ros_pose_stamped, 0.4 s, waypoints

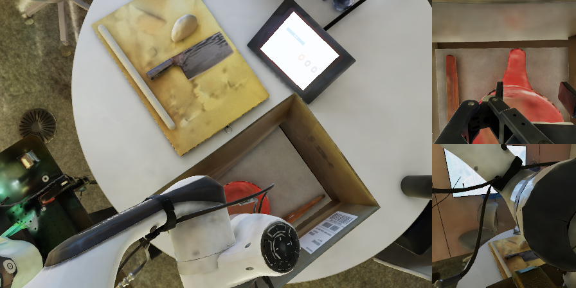R 509 -198 208, -26 2 -97, -1 100 2, 65. Camera 555 -66 933, 11 7 -99, 85 -53 5
pose: {position: {x: 0.5088, y: -0.1981, z: 0.2084}, orientation: {x: 0.007, y: -0.991, z: -0.012, w: 0.130}}
gripper: {position: 0.0648}

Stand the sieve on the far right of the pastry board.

pose: {position: {x: 0.4927, y: -0.2064, z: 0.1281}, orientation: {x: 0.000, y: -0.991, z: 0.000, w: 0.133}}
gripper: {position: 0.0644}
